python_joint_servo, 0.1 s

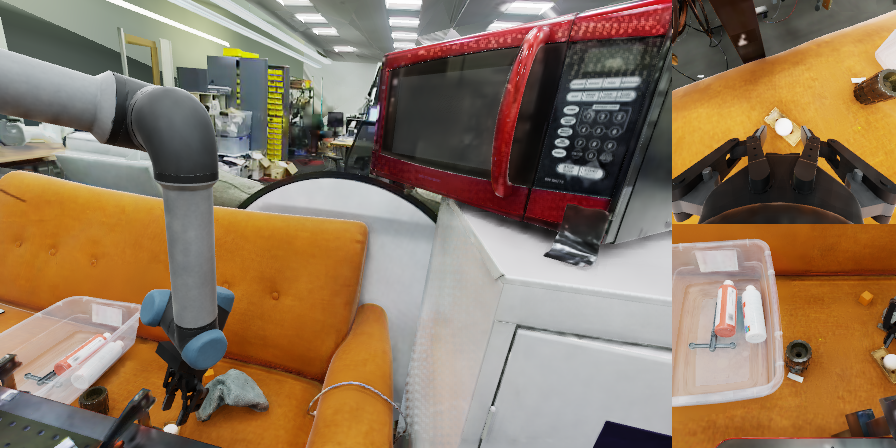R joints -214 14 77 -153 -94 -188, 383 -116 78, -42 20 -88, 42 91 0, 54. Camera -121 -559 788, 93 17 -34, 21 -98 8
arm.servo_j([-3.730, 0.237, 1.347, -2.675, -1.642, -3.282])
arm.gripper.move(0.054)

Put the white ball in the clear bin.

arm.servo_j([-3.730, 0.249, 1.338, -2.677, -1.642, -3.281])
